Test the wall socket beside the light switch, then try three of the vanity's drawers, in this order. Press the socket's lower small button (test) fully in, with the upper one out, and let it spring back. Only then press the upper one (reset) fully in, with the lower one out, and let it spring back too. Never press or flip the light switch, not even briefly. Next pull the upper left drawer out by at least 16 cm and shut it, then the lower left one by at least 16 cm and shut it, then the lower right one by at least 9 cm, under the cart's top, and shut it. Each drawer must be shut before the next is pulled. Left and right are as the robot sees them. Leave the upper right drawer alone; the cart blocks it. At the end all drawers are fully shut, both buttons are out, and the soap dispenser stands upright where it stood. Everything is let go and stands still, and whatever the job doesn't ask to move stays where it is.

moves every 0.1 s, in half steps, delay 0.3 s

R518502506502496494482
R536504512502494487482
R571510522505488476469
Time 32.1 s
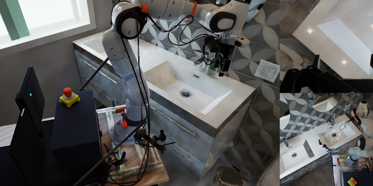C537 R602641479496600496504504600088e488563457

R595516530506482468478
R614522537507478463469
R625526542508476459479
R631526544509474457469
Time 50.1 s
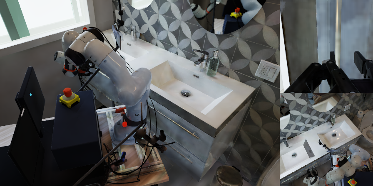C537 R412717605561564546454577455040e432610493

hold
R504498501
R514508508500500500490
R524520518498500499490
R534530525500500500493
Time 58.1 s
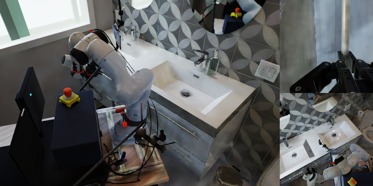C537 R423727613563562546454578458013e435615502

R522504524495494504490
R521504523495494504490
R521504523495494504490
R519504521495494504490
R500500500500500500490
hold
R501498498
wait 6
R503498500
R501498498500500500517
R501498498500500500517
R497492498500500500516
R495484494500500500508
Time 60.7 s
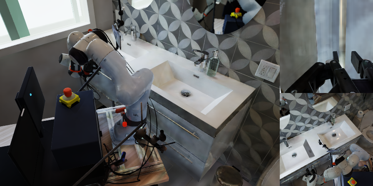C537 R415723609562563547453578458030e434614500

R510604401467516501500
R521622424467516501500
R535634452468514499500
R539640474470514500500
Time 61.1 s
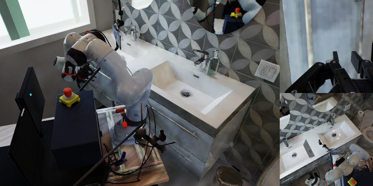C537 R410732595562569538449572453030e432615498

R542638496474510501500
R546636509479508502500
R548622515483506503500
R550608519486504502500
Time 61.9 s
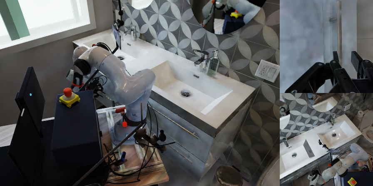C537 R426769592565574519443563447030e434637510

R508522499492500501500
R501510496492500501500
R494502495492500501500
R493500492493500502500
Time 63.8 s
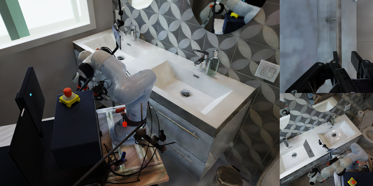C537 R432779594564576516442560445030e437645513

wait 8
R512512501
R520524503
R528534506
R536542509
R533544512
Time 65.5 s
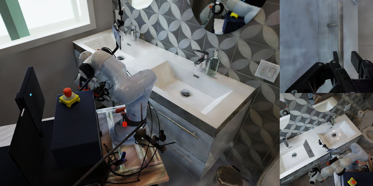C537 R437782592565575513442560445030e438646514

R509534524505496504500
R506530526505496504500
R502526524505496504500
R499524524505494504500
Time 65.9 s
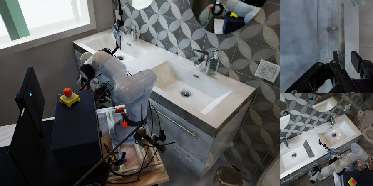C537 R439785592565575513442560445030e439648515

R499522524505494504500
R499522524505494504470
R501522523505494504470
R500520520503496502474
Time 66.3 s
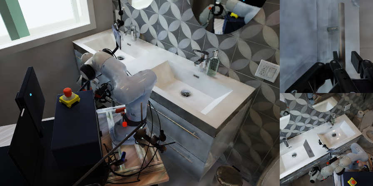C537 R439785592565575513442560445030e439649515

R501516513503496502483
R497518508500498503487
R497518508500498503487
R497518508500498503487
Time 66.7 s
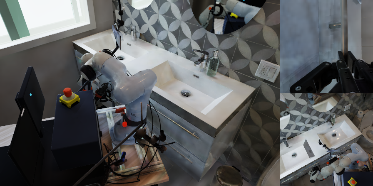C537 R440786594565575514443561445013e439649515

R497518508
R497518508
R497518508
R497518508
R497518508
R497518508
R497518508
R497518508
R497518508
R497518508
R497518508
R497518508
R485518497
R472518484
R447518461
R423518436
R395518410
R374518391
R361518378
R359518374500500507490
R364518381500500510490
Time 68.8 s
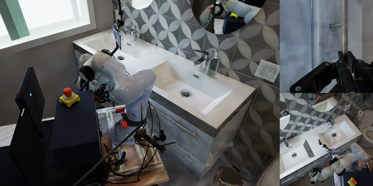C537 R434786588566573515444562445013e436649511

R373518389500500510490
R389518404499502512490
R404518418499502509490
R430518444499502509490
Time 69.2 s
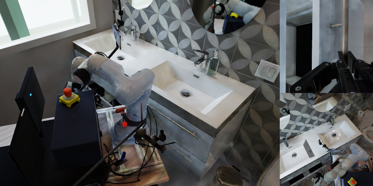C537 R419786575567572517446563445013e431649505

R453518466499504509490
R470518480499504509490
R478518489498504506490
R481518491498504506490
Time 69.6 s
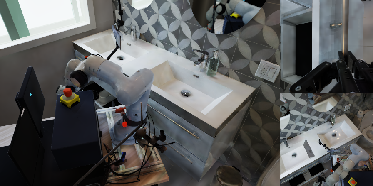C537 R409786565566573517445562444013e427649500

R481518491498504506490
R481518491498504506490
R481518491500504507490
R495518504500504507490
R510518520500504507490
R535518543500504507490
R557518564498504506490
R560518567498502506490
R570518576500500507490
R574518582500498507490
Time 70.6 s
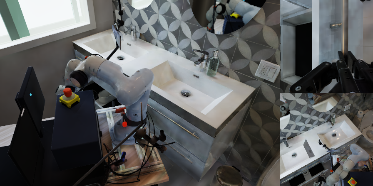C537 R410786566566573516444562445013e428649501

R567518574500496507490
R567518574500496507490
R566518573501494508490
R551518559501494508490
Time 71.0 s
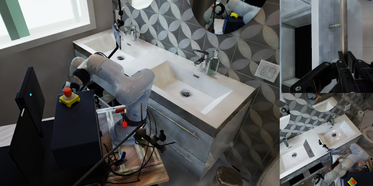C537 R419786575567573514443562446013e431649506

R547518554501494508490
R541518550500494507490
R535518543501494506490
R532518541501494506490
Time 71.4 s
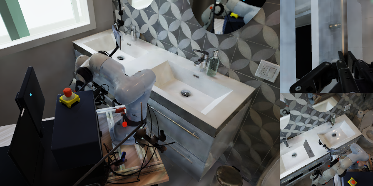C537 R431786586566574514443562446013e435649511

R527518537501494506490
R524518535501494506490
R524518532501494506490
R519518529501496506490
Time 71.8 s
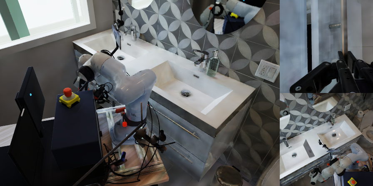C537 R435786590566574514443561446013e437649513

R517518527499496504490
R517518527499496504490
R519518529499496504490
R517518527499494504490
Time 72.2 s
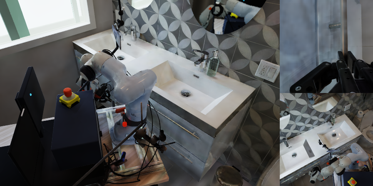C537 R439786593565574514442561446013e439650515

R516518526500494503490
R516518526500494503490
R516518526500494503490
R516518526500494503490
R500500500500500500490
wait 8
R502500501
R502500501500500500517
R502500501500500500517
R497492500500500500517
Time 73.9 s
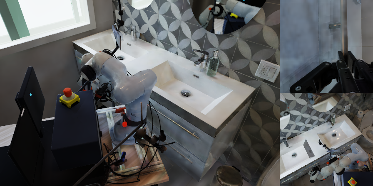C537 R440786594565574514442561446013e439650515

R493484502500500500508
R483470500
R476454499
R459430482497502500500
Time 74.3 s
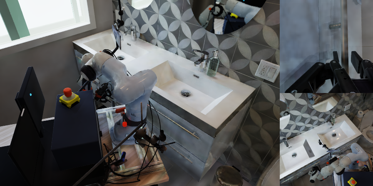C537 R440786595565574514442561446030e439650515

R442406465493506502500
R424362434487516508500
R416326409481524516500
R430280399475534524500
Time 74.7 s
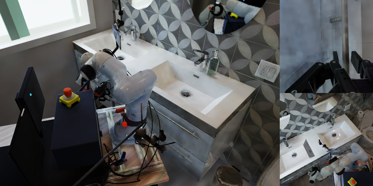C537 R436782596564575515441561447030e439647515

R450246396472540529500
R487224413471542533500
R514218426471542536500
R543222445473542537500
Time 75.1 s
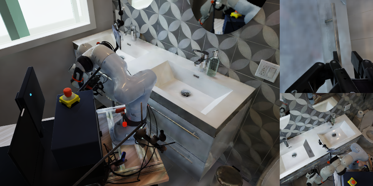C537 R422761592559581506431554451030e439632513

R559230454474542538500
R567240462476540539500e635344458
R570248469477538538500e628370457
R573254474479538539500
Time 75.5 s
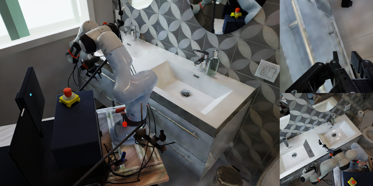C537 R422721590544589488414537464030e450604510

R576258481480536537500
R579262486479538539500
R583264491479538539500
R601276484476540542500
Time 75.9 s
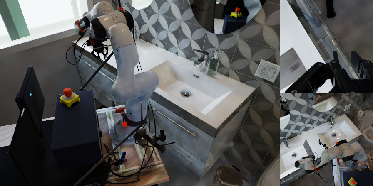C537 R435683592523594474403519482030e468586507

R617286479475542544500
R645332445469546546500
R664374414465550548500
R669446374461552546500
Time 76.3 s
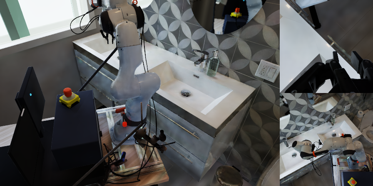C537 R451649594499593464400500504030e481579504

R665500343459554542500
R647548313457558538500
R628572294457560535500
R613584285458566534500
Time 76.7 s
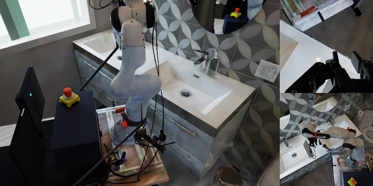C537 R485631583466582454409483537030e496575499

R604588286460570530500
R596592290464576528500
R592594297466580522500
R584596297465580517500
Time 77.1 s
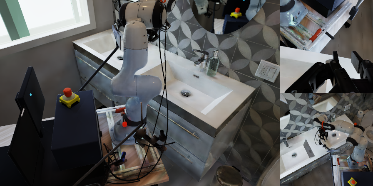C537 R509642560445568451425485564030e505570490

R579596297465580514500
R567596296467578508500
R560594296468576506500
R545592293473572503500
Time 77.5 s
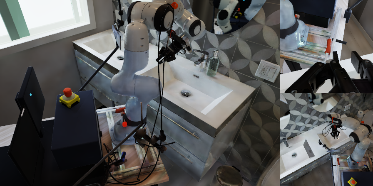C537 R531658530422553467457494590030e512568480

R535590290478570499500
R517590287485564497500e518494421
R504590285493558492500
R488598283502550487500e519500430
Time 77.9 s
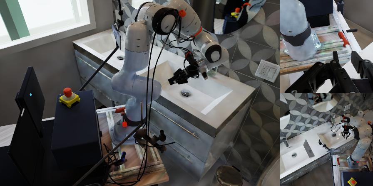C537 R546675493413549494499510599030e519567471

R479608279509546481500
R467626298521540475500
R464642312528534468500
R471680350538526461500
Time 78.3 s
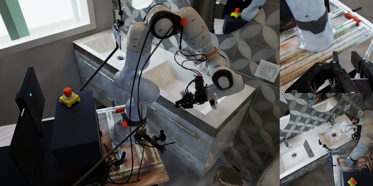C537 R550689458418555517528513595030e525568463

R480710381546520457500
R497740426553514455500
R512762457559508454500
R544768495564512453500e674726354
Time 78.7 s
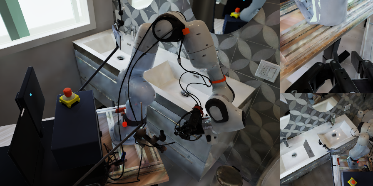C537 R548708433435566538544492589030e535573458

R572766520570516452500e629746324
R604738544569526456500
R626708558567534460500
R626660572560534469500
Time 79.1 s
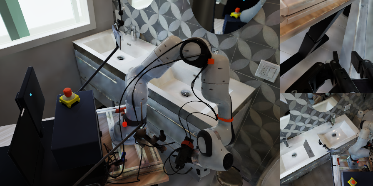C537 R550743426455566561544457579030e560597446

R617624581549532477500
R587584578536522484500
R559554575524514491500
R538524553515508493500
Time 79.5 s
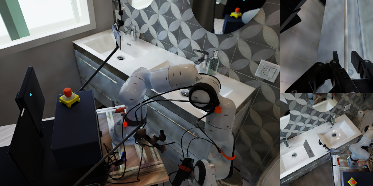C537 R565776435480549585544427552030e569630423

R528502533511506495500
R521488515507506498500
R516482509507506498500
R513482509506506499500
